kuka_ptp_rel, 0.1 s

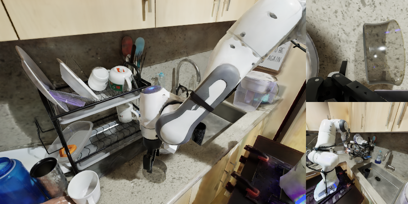R joints 29 25 1 -121 5 145 3, 493 298 77, -4 5 -100, -36 93 7, 88. Camera 221 601 633, 57 -64 -52, -76 -65 -2

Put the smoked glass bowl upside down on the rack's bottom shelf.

PTP_REL {A1 -0.08, A2 0.18, A3 0.05, A4 0.29, A5 0.14, A6 -0.30, A7 -0.11}
